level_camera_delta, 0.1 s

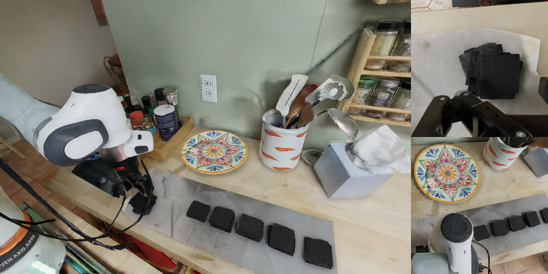R -244 485 399, 0 100 2, -86 -1 51, 76. Camera 524, -4 58 81, 100 7 0

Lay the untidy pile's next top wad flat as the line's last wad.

R504507496498499500501
